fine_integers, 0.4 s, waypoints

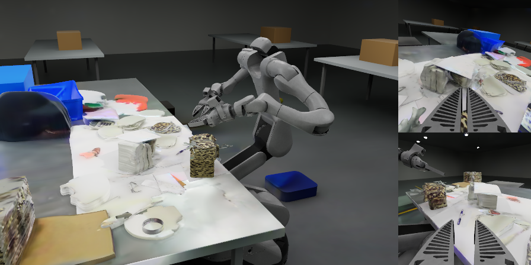R 231 -354 145, 67 68 -29, 71 -70 -1, 46. L 403 26 230, 64 -65 -41, -65 -74 16, 10. Camera 965 1685 821, -32 -88 -34, -94 34 0
23133,-35386,14501,-20369,-8423,-15092,4630,40263,2646,22979,21705,-6886,13056,973

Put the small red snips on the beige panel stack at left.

23231,-35490,14697,-20334,-8392,-15177,4578,42220,-2931,22772,21395,-8399,13891,1098
